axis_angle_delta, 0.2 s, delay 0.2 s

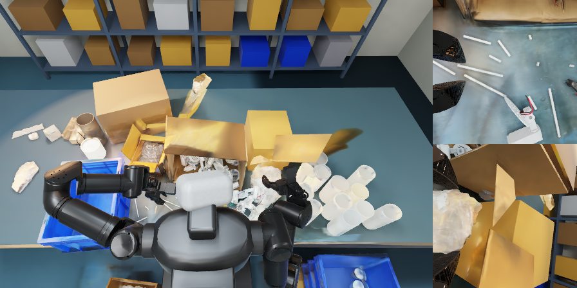R 385 -342 216, 81 19 -56, 26 -96 5, 92. L 308 213 89, 7 -20 -98, -97 20 -11, 27. Camera -189 -20 1315, 56 -3 -82, -3 -100 2

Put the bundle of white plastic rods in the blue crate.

left position: -0.4 -2.6 -2.9; rotation: 0.63 0.18 -0.76 13.9; gripper: 2.6
